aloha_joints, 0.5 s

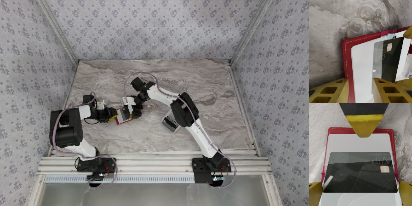R joints 45 141 116 -45 -38 -60, 311 152 32, -25 62 -74, 93 37 0, 84. L joints 8 93 37 -20 44 -19, 283 234 21, 28 -65 -71, 26 -66 71, 24. Camera -167 -1 955, 50 0 -87, 0 -100 0
[0.140, 1.615, 0.649, -0.355, 0.767, -0.324, 0.25, 0.781, 2.468, 2.022, -0.783, -0.662, -1.048, 0.91]

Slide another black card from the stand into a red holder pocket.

[0.138, 1.622, 0.633, -0.357, 0.746, -0.320, 0.25, 0.777, 2.460, 1.984, -0.730, -0.709, -1.043, 0.88]
